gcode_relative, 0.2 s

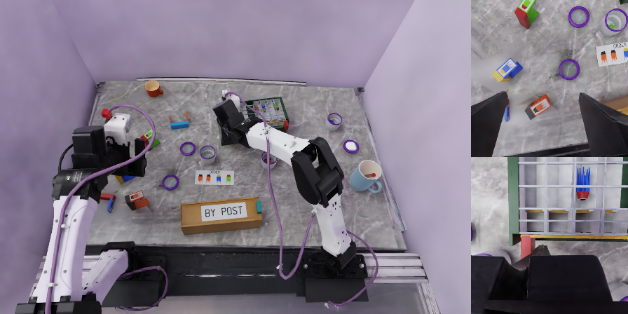R 445 8 90, 69 12 -71, 17 -99 -1, 0. L 255 292 237, 75 -14 -65, -18 -98 1, 85. Camera -164 16 965, 51 -3 -86, -1 -100 2

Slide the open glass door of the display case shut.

T1 G91 G1 X-0.5 Y5.2 Z0.1 A0.0 B0.1 C-0.1 S0.0
T2 G91 G1 X0.0 Y0.0 Z0.0 A0.0 B0.0 C0.0 S83.6
